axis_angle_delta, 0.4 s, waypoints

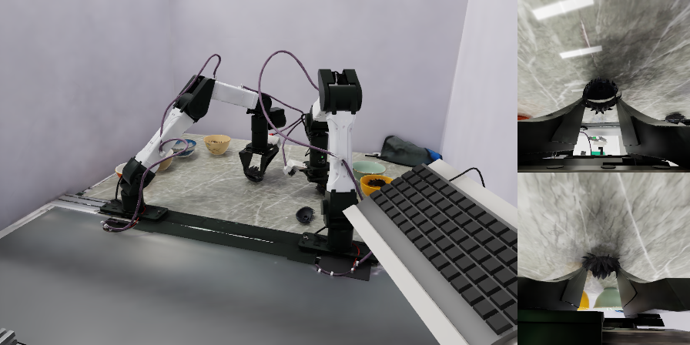R 338 -212 17, 0 0 -100, 84 55 0, 61. L 344 43 38, -1 1 -100, -19 -98 -1, 62. Camera -875 -388 592, 87 30 -40, 32 -95 0

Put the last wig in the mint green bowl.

right position: -3.4 0.2 5.2; rotation: 0.05 0.00 -1.00 6.8; gripper: 5.4
left gripper: 5.4
